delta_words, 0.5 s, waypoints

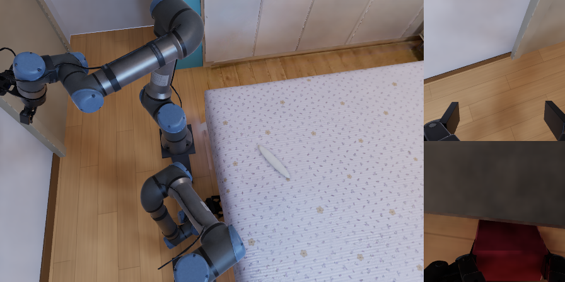R 102 1719 474, 89 29 34, 36 -1 -93, 58. L -645 862 579, -46 88 10, 16 -2 99, 88. Camera 1228, 0 88 47, 100 0 0

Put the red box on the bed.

R left 144 up 24 away 11 tipnear 1 ccw 1 tipleft 7 close 40 L right 0 tipaway 0
